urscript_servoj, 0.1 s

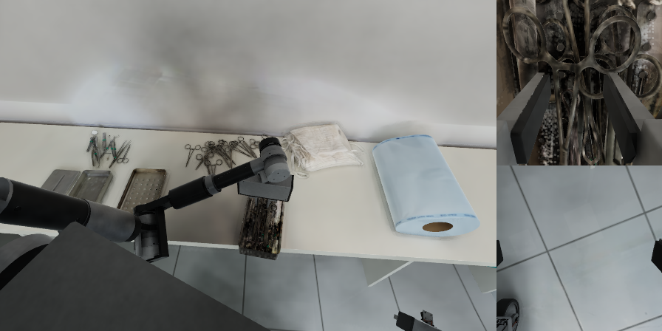R joints 91 -75 -88 -80 17 61 -6, 466 -430 -210, 34 0 -94, 0 -100 -1, 82. L joints -112 -95 141 -98 -10 114 -70, 529 153 43, 8 3 -100, 27 -96 -1, 29. Torso joints 544. Base. Head 25 50. Camera 139 34 723, 58 26 -77, 43 -90 2
servoj([1.5822, -1.3108, -1.5288, -1.3912, 0.3018, 1.0722, -0.0961]) # right
rq_move(0) # right
servoj([-1.9490, -1.6624, 2.4578, -1.7123, -0.1717, 1.9909, -1.2200]) # left
rq_move(164) # left
set_torso([0.544])
set_base([0.000, 0.000, 0.0000])
set_head([0.4349, 0.8703])

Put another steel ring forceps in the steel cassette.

servoj([-1.9708, -1.6732, 2.4576, -1.7436, -0.1829, 2.0493, -1.2293]) # left
rq_move(162) # left
set_base([0.000, 0.000, 0.0005])
